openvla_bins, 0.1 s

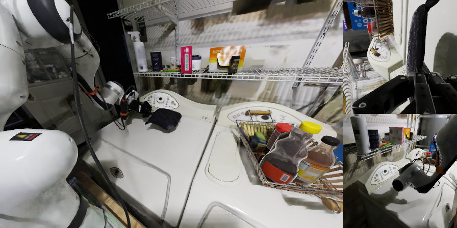R -104 0 680, 91 38 -17, -21 76 61, 3. Camera 441, -6 -86 -51

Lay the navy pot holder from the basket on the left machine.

121 132 135 130 126 130 0
